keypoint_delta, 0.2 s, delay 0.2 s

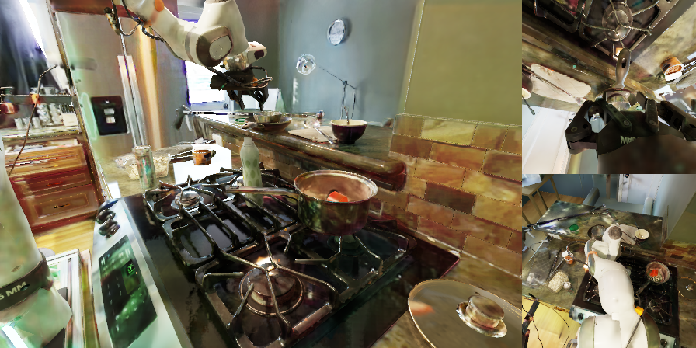R -32 103 924, 21 83 52, -93 0 38, 70. Camera 378, 0 36 93, 100 1 0

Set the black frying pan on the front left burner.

R507499509504495506493495505
